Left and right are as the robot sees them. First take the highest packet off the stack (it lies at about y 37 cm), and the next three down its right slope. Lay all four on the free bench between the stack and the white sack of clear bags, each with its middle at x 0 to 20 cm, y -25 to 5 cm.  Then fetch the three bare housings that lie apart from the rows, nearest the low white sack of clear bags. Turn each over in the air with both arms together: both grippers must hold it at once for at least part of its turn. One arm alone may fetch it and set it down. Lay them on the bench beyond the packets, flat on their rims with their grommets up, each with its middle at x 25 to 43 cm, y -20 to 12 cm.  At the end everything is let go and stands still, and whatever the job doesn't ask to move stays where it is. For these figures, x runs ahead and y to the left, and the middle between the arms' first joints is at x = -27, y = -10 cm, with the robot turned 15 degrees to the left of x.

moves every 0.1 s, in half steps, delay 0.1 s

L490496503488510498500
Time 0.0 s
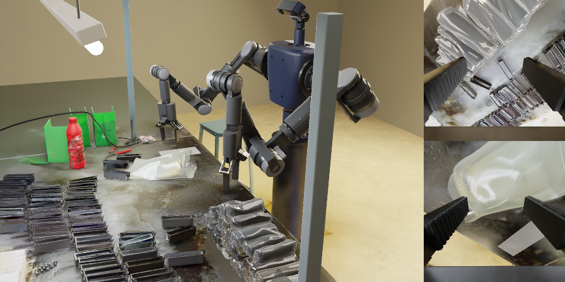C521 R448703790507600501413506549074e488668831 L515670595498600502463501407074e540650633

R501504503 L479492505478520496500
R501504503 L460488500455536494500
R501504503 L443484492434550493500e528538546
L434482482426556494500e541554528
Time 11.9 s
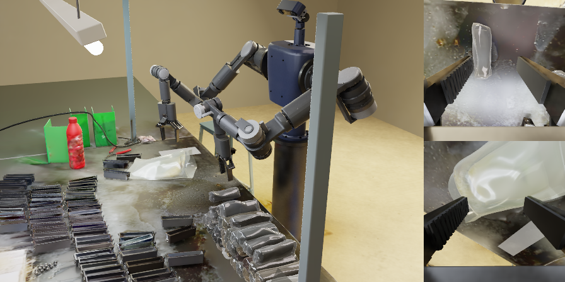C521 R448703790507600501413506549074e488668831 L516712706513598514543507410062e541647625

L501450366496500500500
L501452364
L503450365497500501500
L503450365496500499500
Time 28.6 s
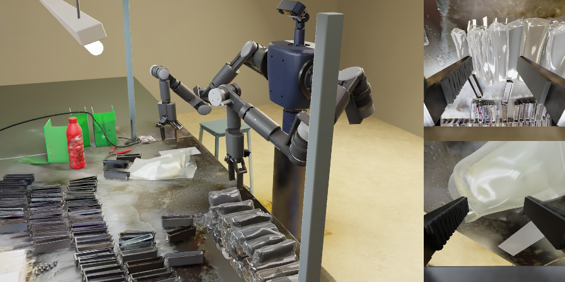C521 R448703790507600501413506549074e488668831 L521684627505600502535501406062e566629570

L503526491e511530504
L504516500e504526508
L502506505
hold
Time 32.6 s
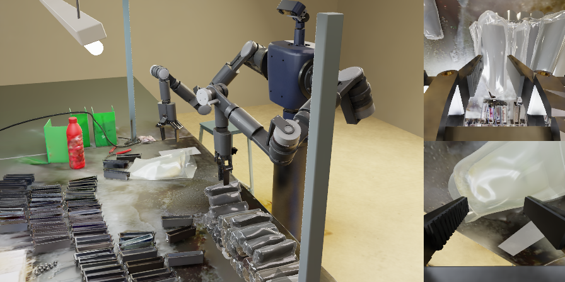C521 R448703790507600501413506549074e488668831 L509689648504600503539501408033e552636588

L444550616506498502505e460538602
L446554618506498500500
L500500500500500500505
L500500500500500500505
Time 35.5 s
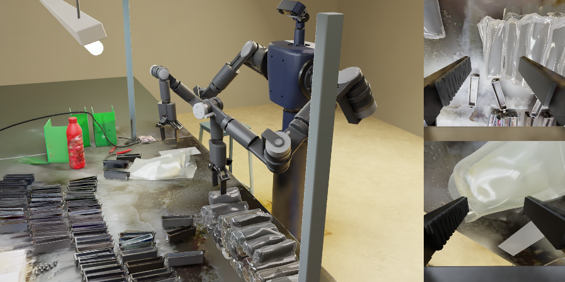C521 R448703790507600501413506549074e488668831 L507704654504600502540500408068e553646595

L508514477
L504508489
L501502496
hold
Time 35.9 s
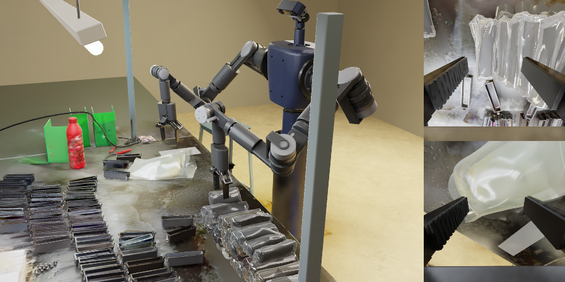C521 R448703790507600501413506549074e488668831 L509706650504600502541500409073e555647592

hold
L492510505500502500495
L486520510500504500495
L480528514500502500490
L478534520500504500491
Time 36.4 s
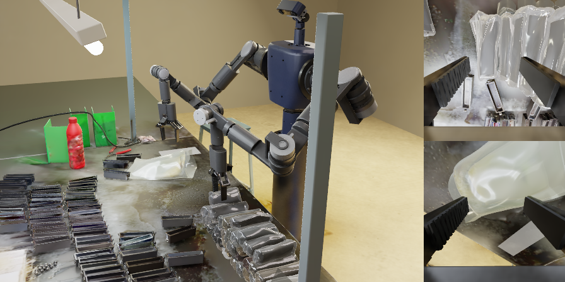C521 R448703790507600501413506549074e488668831 L506708651504600502539500408067e555648593

L483536517501504498490
L489534513501502498494
L495528507
L500522504
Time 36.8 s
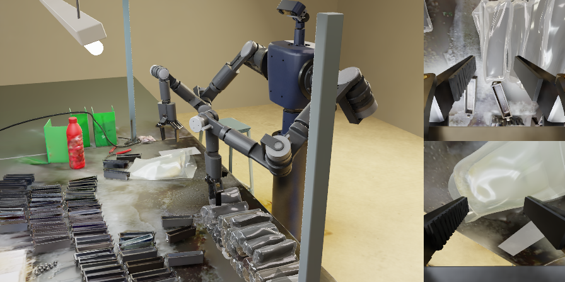C521 R448703790507600501413506549074e488668831 L503715654504600502537500407055e554649597

L501510503
hold
hold
hold
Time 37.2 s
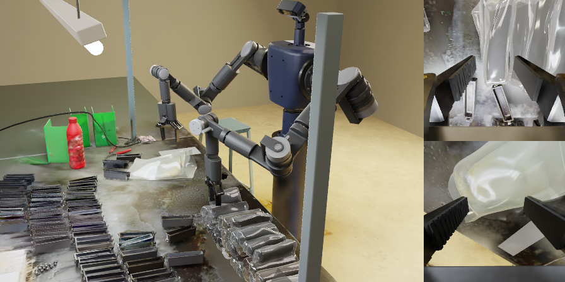C521 R448703790507600501413506549074e488668831 L503717654505600502537500407054e554651597

L500508500
L500514500
L502520501
L502524501
L502526501
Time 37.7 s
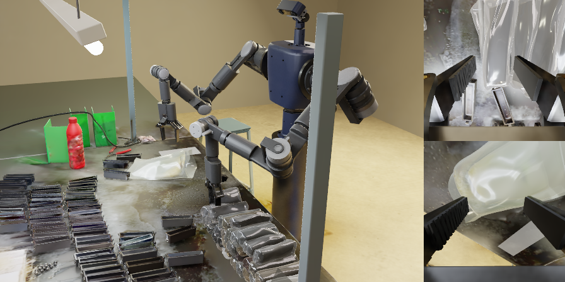C521 R448703790507600501413506549074e488668831 L503720654504600502537500407054e555652597

L504526501
L504522501
L502516501
L500500500
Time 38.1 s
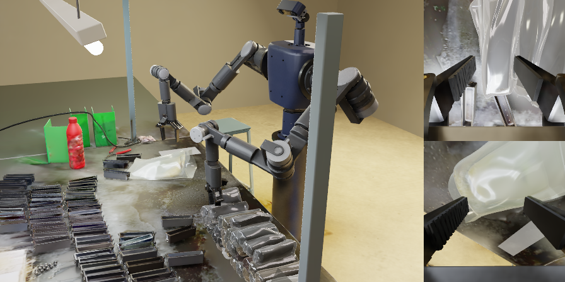C521 R448703790507600501413506549074e488668831 L502724655504600503537501407055e556653598

L500500500
L513510500
L506498500
hold
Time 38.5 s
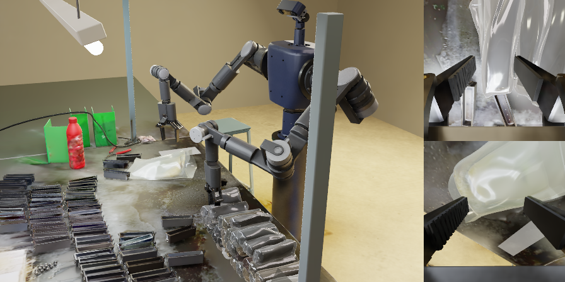C521 R448703790507600501413506549074e488668831 L502724655504600502537501407055e556653598

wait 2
L499500504
L499502504499498502500
L499504504499498502495
L499504502500500500495
L499502502500500500490
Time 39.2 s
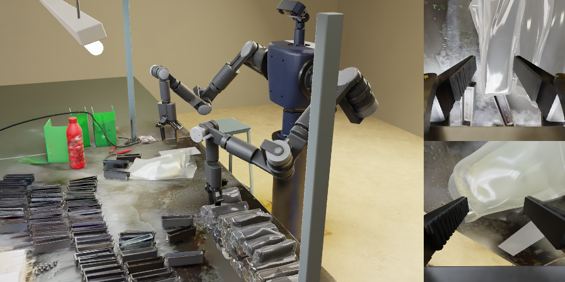C521 R448703790507600501413506549074e488668831 L502725655504600502538500407052e556653598

L500502500500500500490
L500502500500500500490
L500500500500500500490
L502500501500500500495
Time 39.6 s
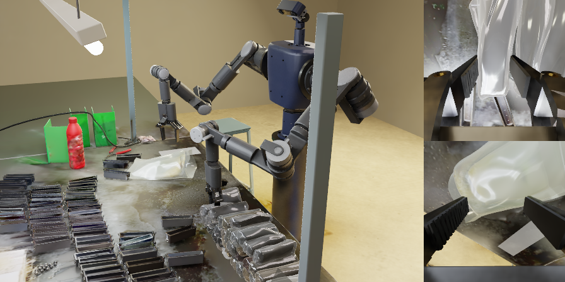C521 R448703790507600501413506549074e488668831 L502725655504600502538500407041e556653598

L500500500500500500495
L500502500500500500495
L500500500500500500505
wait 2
L499490502
L499478504
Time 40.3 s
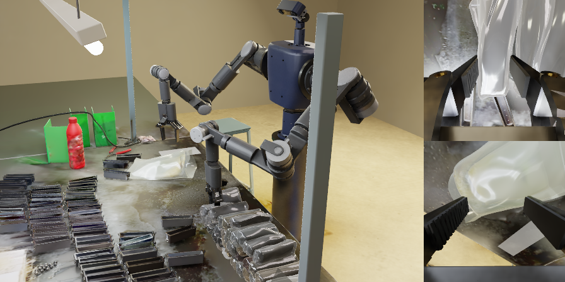C521 R448703790507600501413506549074e488668831 L502725655504600502538500407041e556653598

L494460511
L492448516
L476444536
L465442553
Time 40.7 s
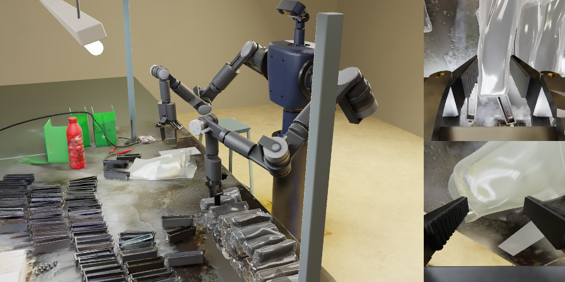C521 R448703790507600501413506549074e488668831 L502717658505600501538499407041e552650601

L451456580
L440472599504498501500
L434488614508496503500
L430502619508496503500
